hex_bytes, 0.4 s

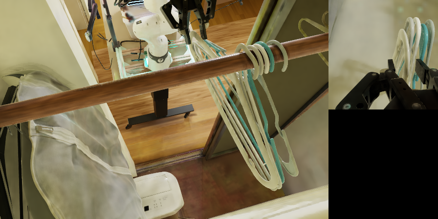R 78 477 418, 24 69 -68, 94 0 34, 35. Camera 1394, 0 91 42, 100 0 0

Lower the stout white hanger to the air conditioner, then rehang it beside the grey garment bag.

800800800800800800FFF
